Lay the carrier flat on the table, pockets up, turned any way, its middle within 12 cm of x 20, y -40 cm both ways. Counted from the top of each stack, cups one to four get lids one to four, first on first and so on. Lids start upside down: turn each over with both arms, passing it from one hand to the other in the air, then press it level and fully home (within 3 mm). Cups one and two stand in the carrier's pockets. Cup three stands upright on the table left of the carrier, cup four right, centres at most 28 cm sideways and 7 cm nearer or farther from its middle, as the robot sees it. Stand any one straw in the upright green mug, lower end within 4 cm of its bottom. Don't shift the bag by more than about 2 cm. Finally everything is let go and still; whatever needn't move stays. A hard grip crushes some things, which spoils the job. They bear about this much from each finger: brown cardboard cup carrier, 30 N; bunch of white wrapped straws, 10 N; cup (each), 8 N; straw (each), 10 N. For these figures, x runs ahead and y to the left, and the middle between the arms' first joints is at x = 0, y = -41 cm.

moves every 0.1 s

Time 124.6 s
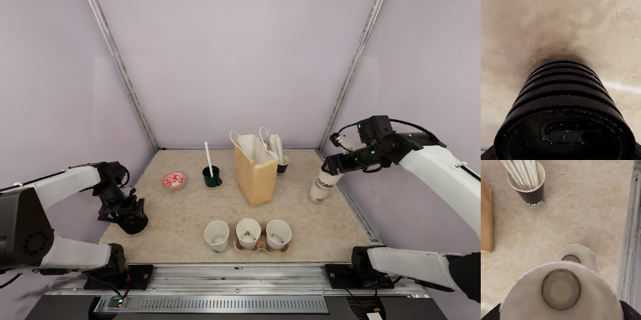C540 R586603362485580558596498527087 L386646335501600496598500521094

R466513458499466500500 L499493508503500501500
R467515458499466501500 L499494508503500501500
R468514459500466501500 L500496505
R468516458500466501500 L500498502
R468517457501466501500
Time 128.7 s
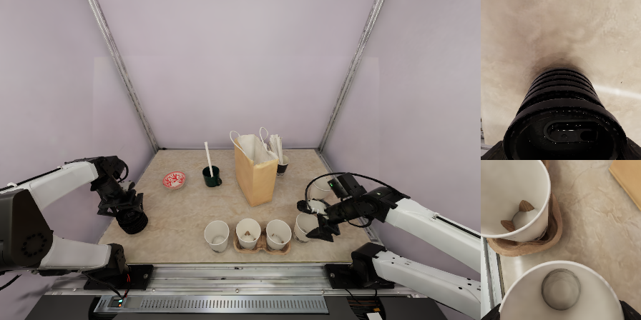C540 R558639323443581512522501597087 L386639340500600502598500521090

R500503502497501497500 L518469492499500493500
R501500503 L532478484496501486506
R502499503500502498500 L533486483495501485500
R501498503 L540487485496501481500
R501499503 L545488487498500479500
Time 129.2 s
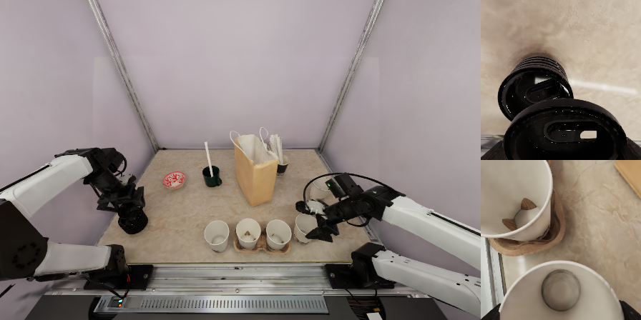C540 R557640323444582511522502598087 L394631338510599503598490518090

R502499503500502498500 L545488488498500479500
R502499503500502498508 L549486489499501478500
R502498503501502498508 L550486489499500477500
R501498503501502498506 L547486491499500478500
R500488502 L549485491498500477500
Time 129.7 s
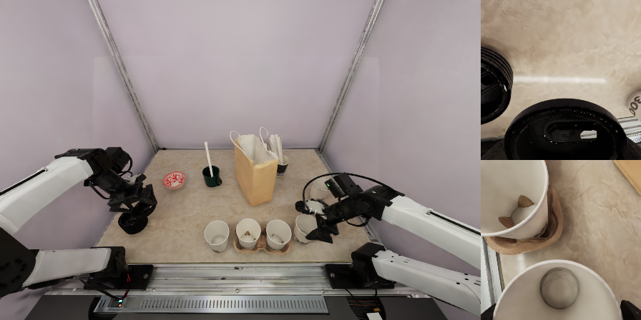C540 R558640323446583511523502597094 L409627335531595505594468514090

R500478501 L550486490498500476500
R500475500 L547487491497500478500
R500470498 L547487491498500478500
R500466496497499500500 L547488492498499477500
R499462496497499500500 L547490493498500477500
